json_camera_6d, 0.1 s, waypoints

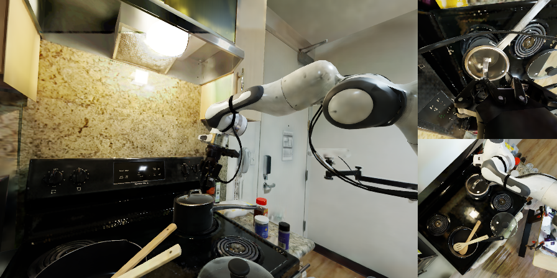R -18 191 727, -30 94 -16, 52 2 -85, 52. Camera 373, 5 -100 1
{"arm": {"position": [-0.018, 0.191, 0.727], "rotation": [0.798, 0.335, 0.501, 0.524, 0.025, -0.852], "gripper": 0.052}}

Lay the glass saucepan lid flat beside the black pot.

{"arm": {"position": [-0.041, 0.190, 0.746], "rotation": [0.810, 0.317, 0.493, 0.513, 0.023, -0.858], "gripper": 0.051}}
